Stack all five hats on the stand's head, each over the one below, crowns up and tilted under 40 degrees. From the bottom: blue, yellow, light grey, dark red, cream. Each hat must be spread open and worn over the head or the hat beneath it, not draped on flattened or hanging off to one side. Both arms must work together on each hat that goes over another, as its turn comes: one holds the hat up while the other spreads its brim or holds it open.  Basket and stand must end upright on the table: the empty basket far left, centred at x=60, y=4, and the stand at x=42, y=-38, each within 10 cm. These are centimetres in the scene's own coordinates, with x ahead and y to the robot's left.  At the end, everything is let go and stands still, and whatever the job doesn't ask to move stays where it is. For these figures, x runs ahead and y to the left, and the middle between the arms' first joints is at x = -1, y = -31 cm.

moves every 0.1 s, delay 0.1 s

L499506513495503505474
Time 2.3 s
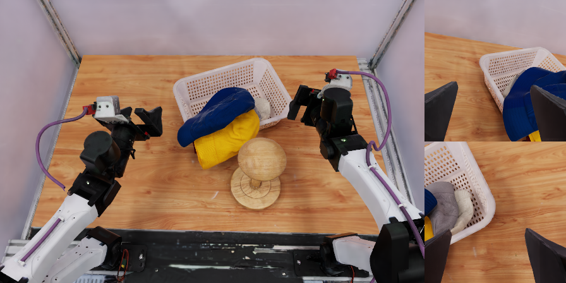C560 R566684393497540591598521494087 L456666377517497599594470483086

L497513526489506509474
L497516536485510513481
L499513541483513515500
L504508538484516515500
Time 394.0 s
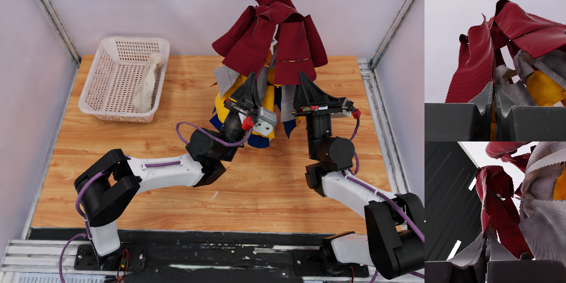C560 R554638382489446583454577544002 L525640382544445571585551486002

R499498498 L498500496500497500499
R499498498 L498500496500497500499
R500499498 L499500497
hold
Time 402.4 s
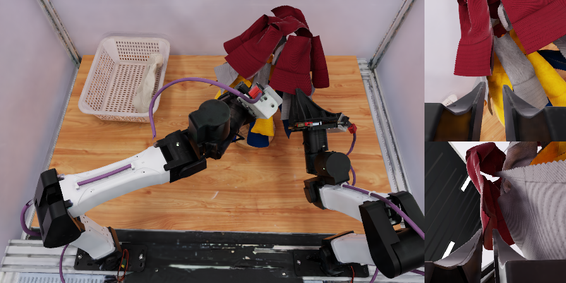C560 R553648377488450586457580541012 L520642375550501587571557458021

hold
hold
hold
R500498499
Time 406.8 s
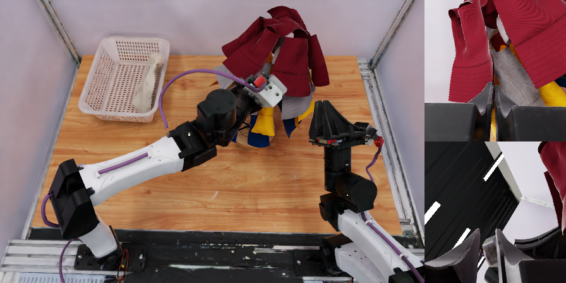C560 R562632356491436576459572556020 L524646383552495586573555459002

R506553516454502467500 L482497489513506487499
R505547512459501471500 L483500490514506487499
R503544510463500476500 L483502491515507486499
R500546509467499481500 L484503491514507487499
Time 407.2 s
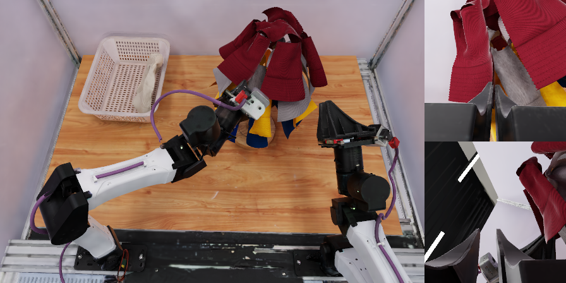C560 R564634357486449585474585547020 L520649381554481582577551461002

R496550513469498485500 L486503492513506488499
R493554519470497490500 L488501492512506490499
R493555523472497493500 L491499493509504493499
R495547519476498495500 L492501495508504494499
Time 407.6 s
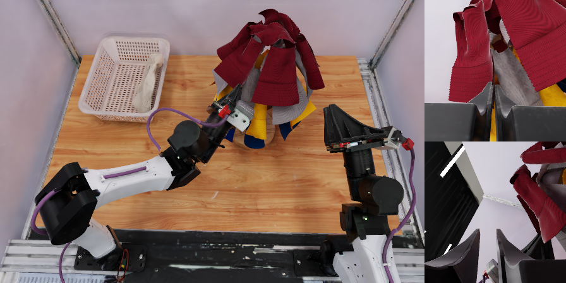C560 R564635356481457588482590540020 L517650380555468577580546462002

R497541516479499495500 L494505496507504495499
R498539516480500496500 L494512496507504496499
R499537515481500496500 L495518496506504497499
R499533513482500498500 L497518495505505498499
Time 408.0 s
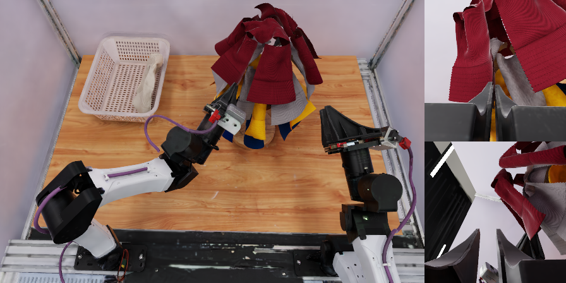C560 R563638357479461590484592536020 L515649380553459574583543464002

R499531512484500499500 L498513495504504499499
R500528511485500500500 L499510496503504500499
R500526510487500500500 L500509496501503501499
R500522508489500500500 L501512497500503502499
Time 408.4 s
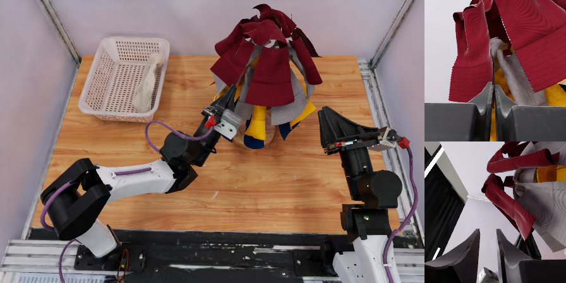C560 R563641358479467592485594531020 L514649380553455572584542465002

R500517506492500500500 L501515497499503503499
R500512504494500500500 L502515497499503504499
R500507503496500500500 L502514498499502503499
R500504501 L502509499
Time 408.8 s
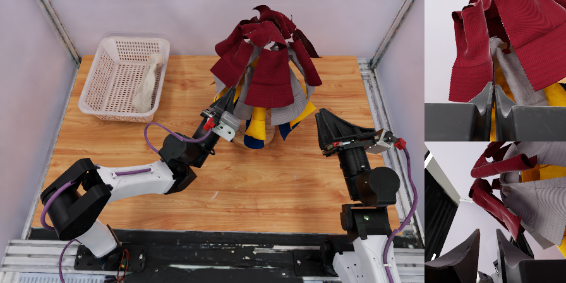C560 R563646360479475594485596523020 L514652379554456571583543464002

L502505500
L501503500
R500497499
R500497499
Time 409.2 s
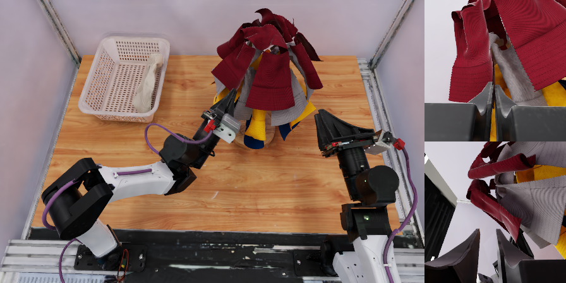C560 R563646360479476595485597522020 L514653379555456571582544463002

R500497499
R500497499
R500497499
R500497499
R500497499
R500498499
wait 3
L499503500
L499506500
L499508500
L499508500
L499508500
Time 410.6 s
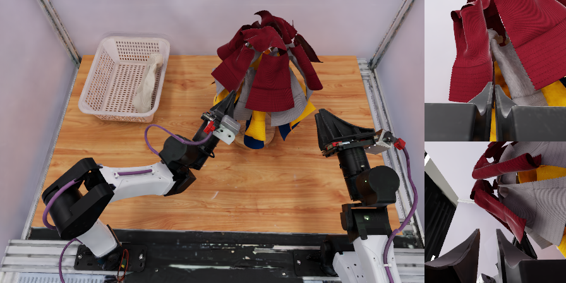C560 R563645360479475594485596522020 L514654379556457571582544463002

L498509500
L499507500
L499504501
L500503501
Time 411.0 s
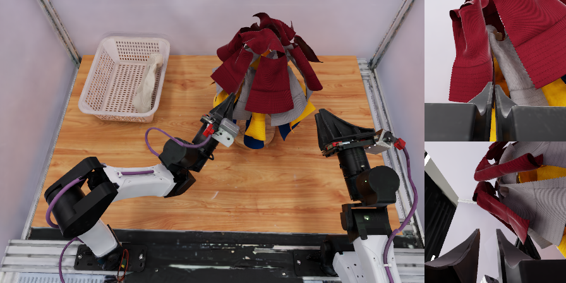C560 R563645360479475594485596522020 L514656379555456571582543463002

L500503501
L500503501
L500503501
L500502501
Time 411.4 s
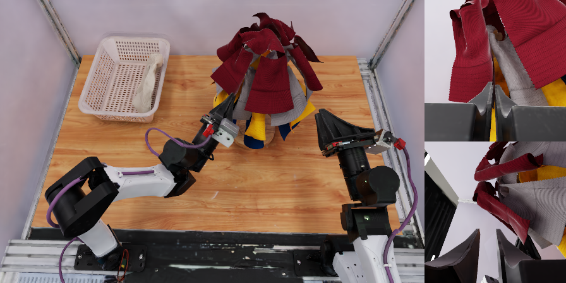C560 R563645360479475594485596522020 L514656379555456571582543463002

L500502501
L500502501
L500502501
L500502501
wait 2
L500504502
L500507502
L500509503
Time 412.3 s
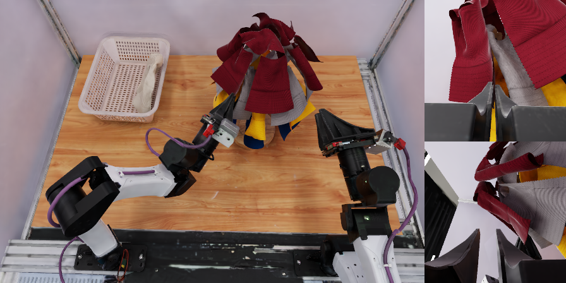C560 R563645360479475594485596522020 L514657379555456571582544463002

L500509502
L500506501500500500515
L500504501500501501515
L500503501499501501513
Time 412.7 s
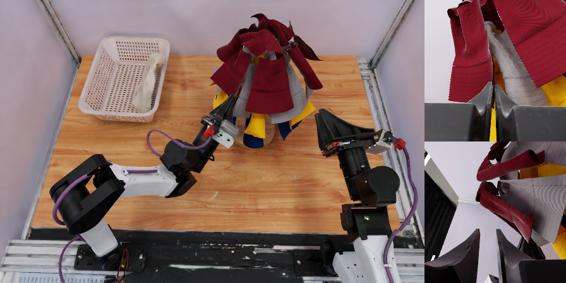C560 R563645360479475594485596522020 L513659380555456571582543464009

hold
L502501499
L502501499
L502500499
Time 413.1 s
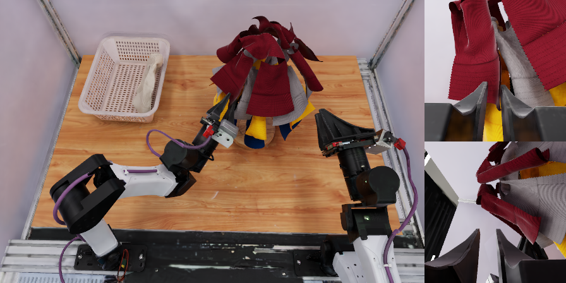C560 R563645360479475594485596522020 L513659380555456571582543463016

L502500499
hold
hold
hold
hold
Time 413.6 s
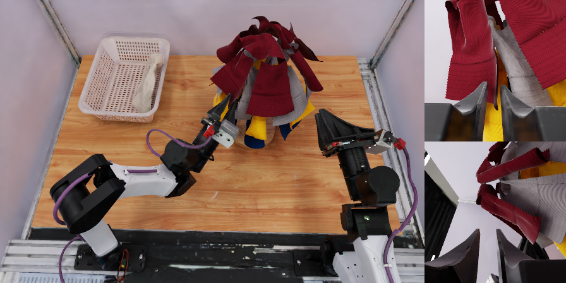C560 R563645360479475594485596522020 L514660380556457571582544462016

L500498499
L500498499
L499498499
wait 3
L499498500
hold
L495502494
L491505489
L487508484
L486504481501499498500
L480499481500496499500
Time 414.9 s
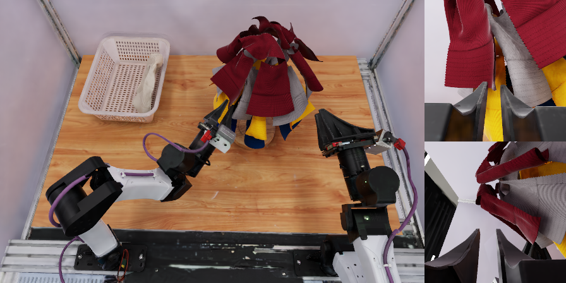C560 R563646360479475594485596522020 L511664378557461572580546461016

L474496481499493501500
L465494482495489504500
L458498485491485509500
L469504492491487509500
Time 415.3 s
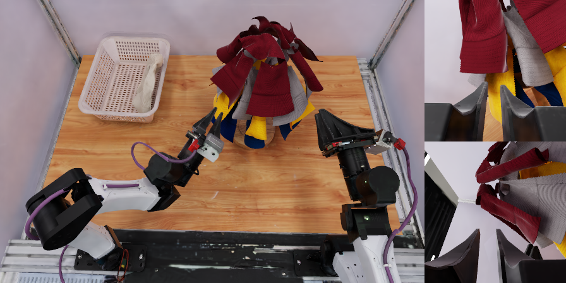C560 R563646360479475594485596522020 L501661370554462576582545464016

L468514497488486513500
L467526501485485516500
L473530501485487517500
L467526506486487514518
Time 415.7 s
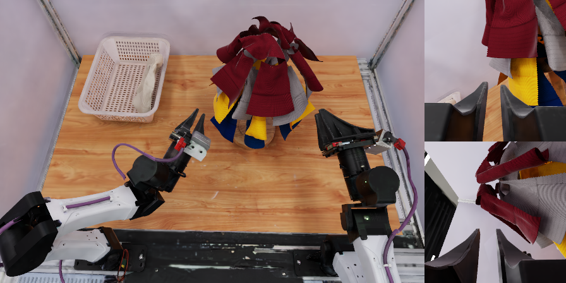C560 R563646360479475594485596522020 L490661368547473584583547469016

L465528512486486514518
L467530515486487513513
L463528520486487511500
L464525522486488508500
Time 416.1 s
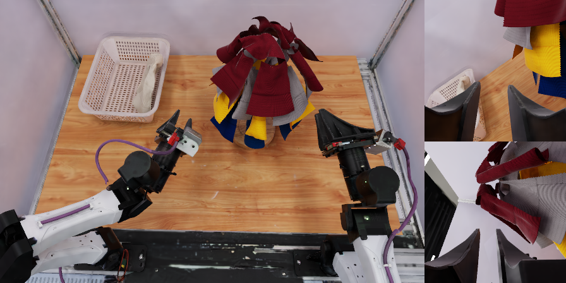C560 R563646360479475594485596522020 L480666370539487591581553473033

L462523525486488507500
L476514518490493504500
L479508518491494502500
L478502519493495501500
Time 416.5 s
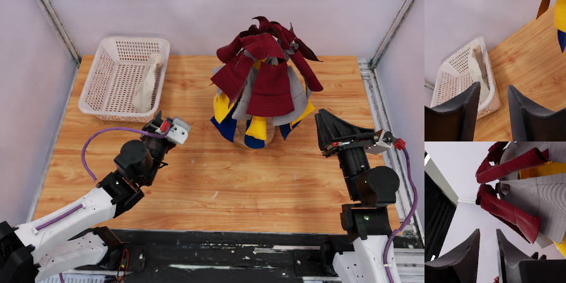C560 R563646360479475594485596522020 L468675376528502596580556476033

L470501524492492501500
L478498520495494500500
L481501520494495501500
L480504521493495502500
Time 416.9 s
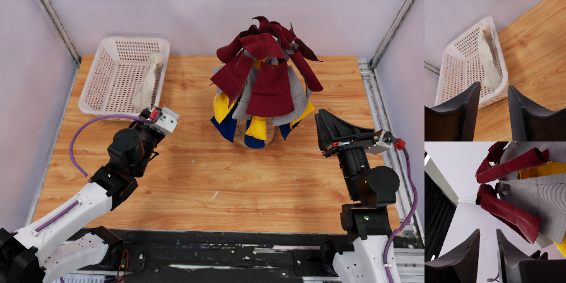C560 R563646360479475594485596522020 L458678381520510597580555478033

L473505525492493502500
L478501522494494502500
L484499519495496501500
L489498517496497501500
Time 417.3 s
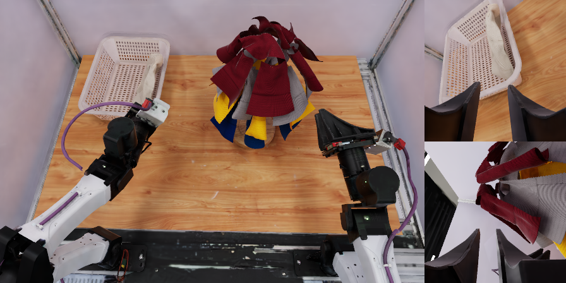C560 R563646360479475594485596522020 L449682385512519597580556479033

L488497517497497501500
L489496517498496501500
L491494515499497501500
L493492515500498500500
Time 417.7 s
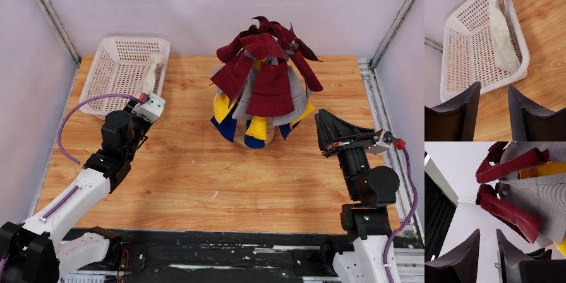C560 R563646360479475594485596522020 L444685388508526596580556479033

L494491514500498500500
L494490514
L495491514501498501500
L495491514501498501500
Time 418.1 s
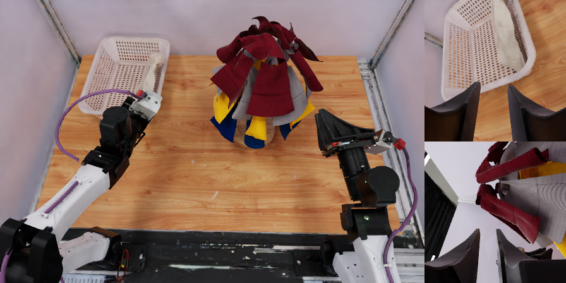C560 R563646360479475594485596522020 L442686390506528596580555479033

L497490512
L499488511
L500487510
L501486510
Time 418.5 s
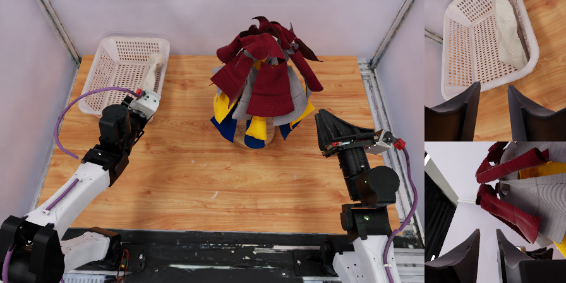C560 R563646360479475594485596522020 L441687390505530595580556479033

L501486510503500500500
L501486510503499500500
L501488509
L500493505
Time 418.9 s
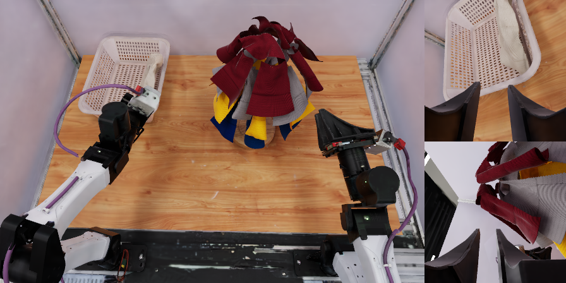C560 R563646360479475594485596522020 L441684392505529596581555480033

L499497502
L499498501
L499498501
L500498501
L500498501
L500498501
L500498501
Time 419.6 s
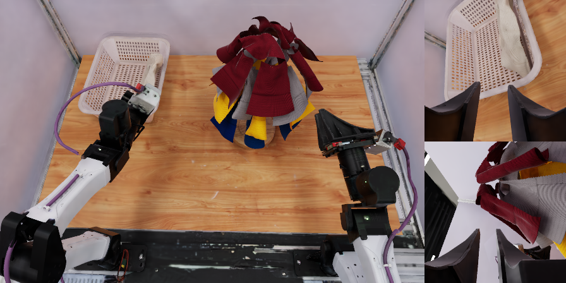C560 R563646360479475594485596522020 L441684393505528596581556480033

hold
hold
hold
hold
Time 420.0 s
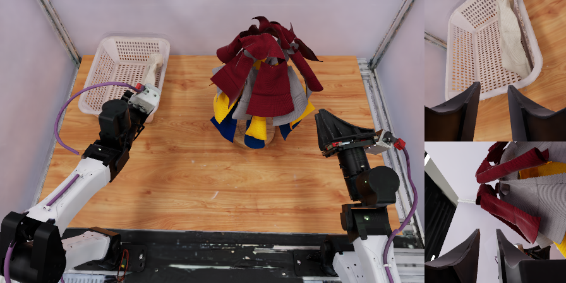C560 R563646360479475594485596522020 L441683393505527596581556480033

L501509510497499494515
L502518521494497488515
L503526531492495482511
L503530533491494478500
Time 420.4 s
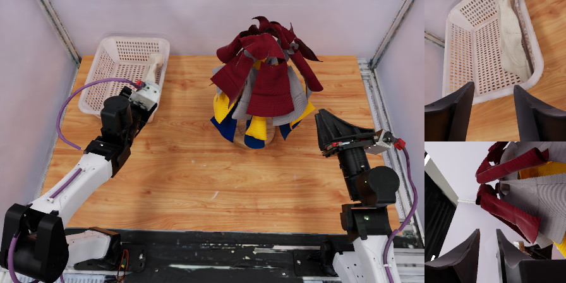C560 R563646360479475594485596522020 L441687398502532595584551481047

L505520522494497481500
L507515520495497481500
L508512518496498482500
L508513520496498482500
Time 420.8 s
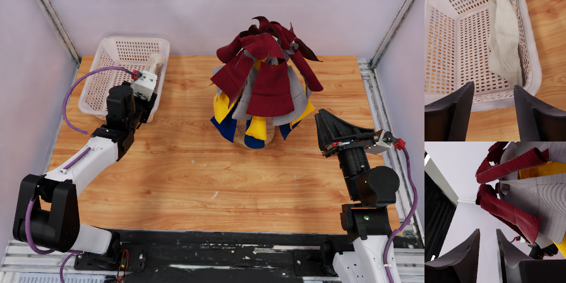C560 R563646360479475594485596522020 L441694406502537593591537483047

L505514513496499486500
L505513509496499487500
L505509508497499489500
L506507510497499489500
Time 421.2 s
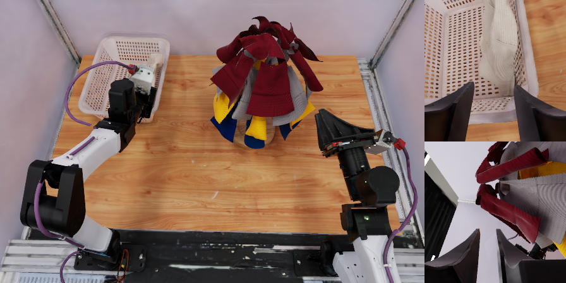C560 R563646360479475594485596522020 L442698410503540591595527485047

L504508509497499490500
L503509507497499491500
L503509506497500491500
L503509506497500492500
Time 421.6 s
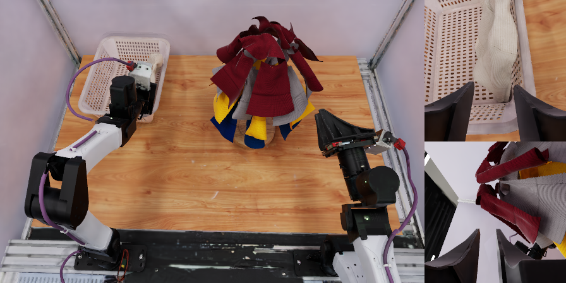C560 R563646360479475594485596522020 L443700413504542591597521486047

L504508506497500492500
L503506503497500493500
L503504501498501494500
L502503499498501496500
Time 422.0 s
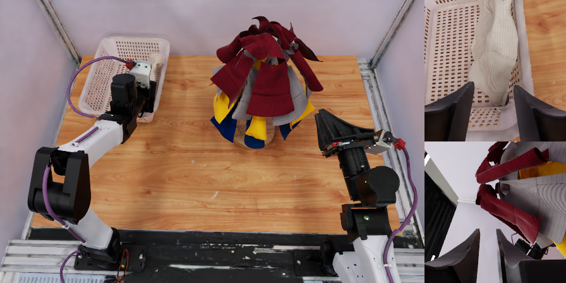C560 R563646360479475594485596522020 L443701415505543590598517487047

L502503498498501496500
L502503498498501497500
L502504498498501497500
L502503498498501497500
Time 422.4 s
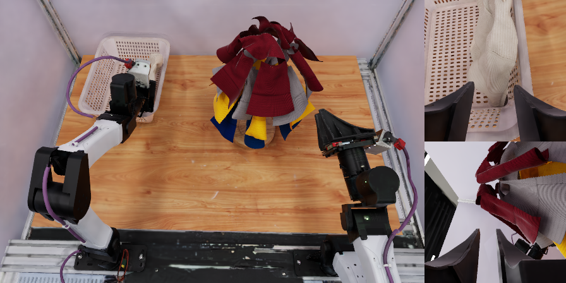C560 R563646360479475594485596522020 L443701415506543590598515486047

L501503498
L501503498
L500503498
L500502499
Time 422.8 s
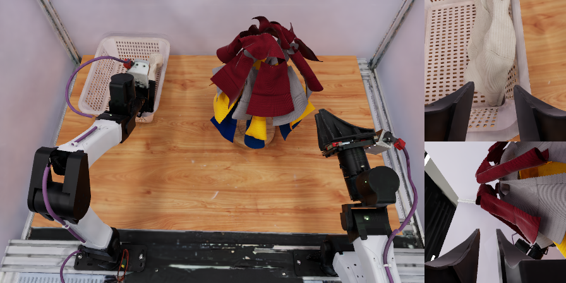C560 R563646360479475594485596522020 L444701414507544590598513486047

hold
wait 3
L497507503
L495513506
L495518511
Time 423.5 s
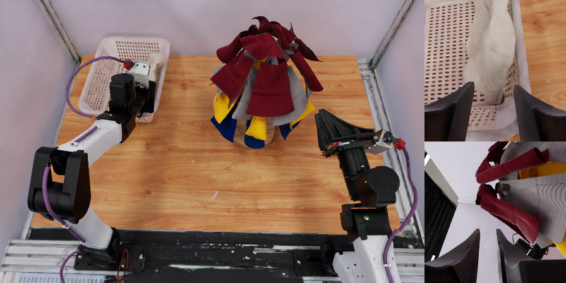C560 R563646360479475594485596522020 L443702414507545589598513486047

L496517514
L499508512
L501501514504501501500
L502499513504501501500
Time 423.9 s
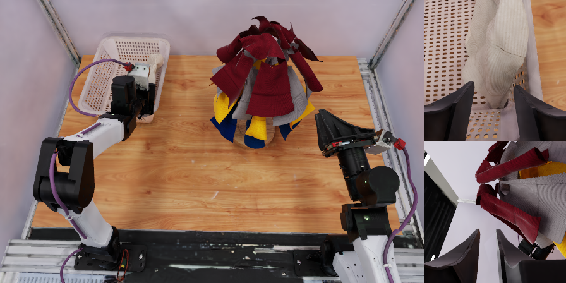C560 R563646360479475594485596522020 L442709417506547588598512486047

L502500514504501501500
L501499511503501501500
L501500509
L501501509
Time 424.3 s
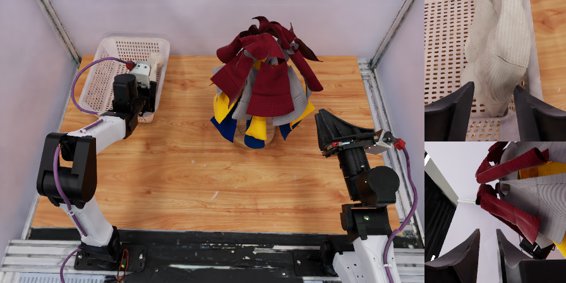C560 R563646360479475594485596522020 L442710420507546589598512486047

L500502510
L500503511
L500503509
L500502506502501501460
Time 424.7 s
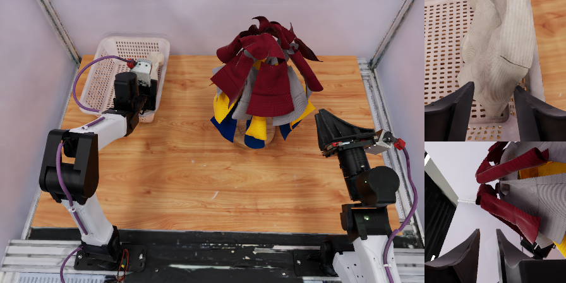C560 R563646360479475594485596522020 L443711423507545589598512486047

L500501503502501501460
L499500502502500501469
L499499502
L499499502
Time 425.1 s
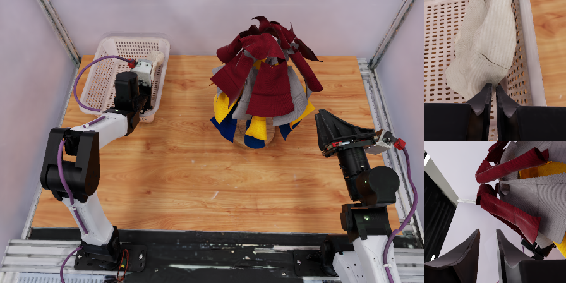C560 R563646360479475594485596522020 L443711423507545589598512486005

L499499502
hold
hold
hold
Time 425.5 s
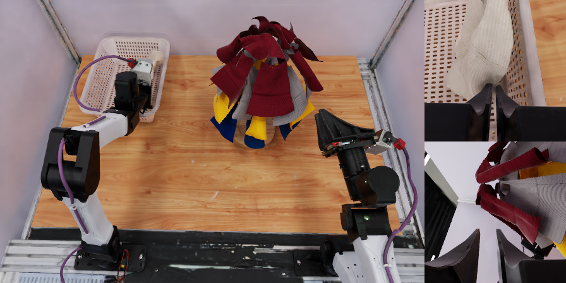C560 R563646360479475594485596522020 L443711424507544589598512486005

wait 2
L500502498
L500502498
L500502498
L500502498
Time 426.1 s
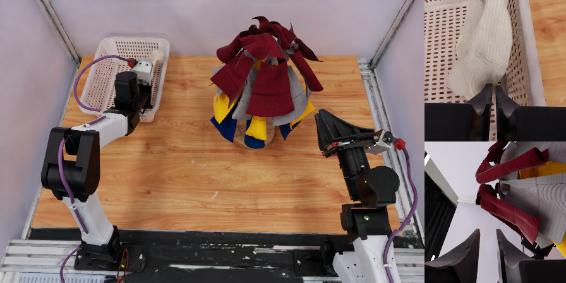C560 R563646360479475594485596522020 L443710424507543590598513486004

L500502498
L500502498
L500502498
L500502498
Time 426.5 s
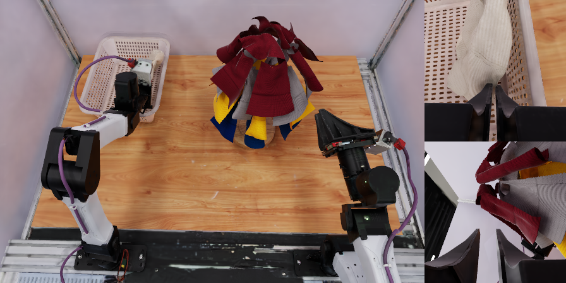C560 R563646360479475594485596522020 L443711424507543590598513486004

L500502498
L496502497499500500540
L494503496499500500540
L491502495499500500530
